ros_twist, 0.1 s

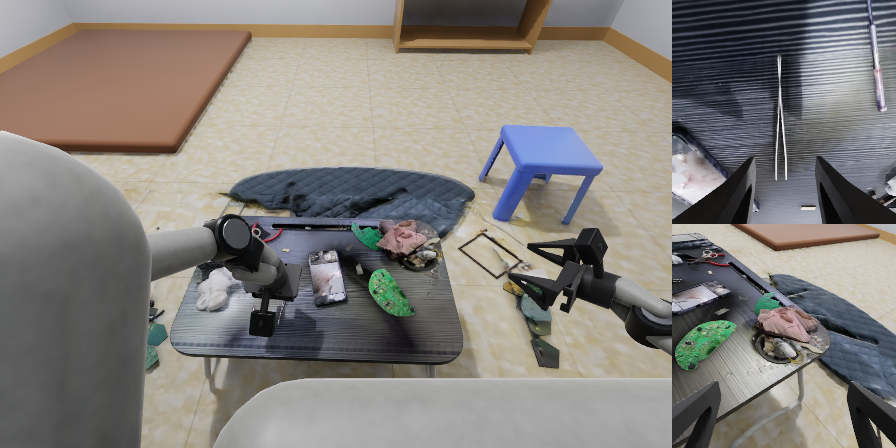R 442 -291 165, 67 69 -28, 74 -66 15, 79. L 456 178 42, 25 -3 -97, 12 99 0, 37. Base. Camera 61 59 656, 70 0 -71, 0 -100 0

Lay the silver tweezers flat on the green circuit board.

right_twist: {linear: {x: 0.000, y: 0.000, z: 0.000}, angular: {x: 0.00, y: 0.00, z: 0.00}}
right_gripper: {position: 0.080}
left_twist: {linear: {x: -0.009, y: 0.013, z: -0.032}, angular: {x: 0.01, y: 0.04, z: -0.03}}
left_gripper: {position: 0.038}
cmd_vel: {linear: {x: 0.000, y: 0.000}, angular: {z: 0.00}}
